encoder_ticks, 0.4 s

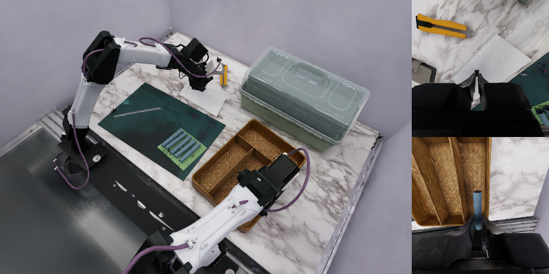R joints -12 60 44 -51 -1 -5, 200 -343 117, 40 -6 -92, -12 -99 1, 17. L joints -21 129 99 -24 7 22, 511 113 51, 51 -31 -80, -66 -74 -14, 4. Camera -58 -349 831, 41 32 -85, 62 -79 0
1911,2727,2550,1469,2035,1992,17,1813,3519,3178,1780,2125,2295,4

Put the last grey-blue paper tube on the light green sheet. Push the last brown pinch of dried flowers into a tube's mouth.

1904,2725,2619,1440,1853,1890,10,1794,3435,3212,1627,2070,2479,0
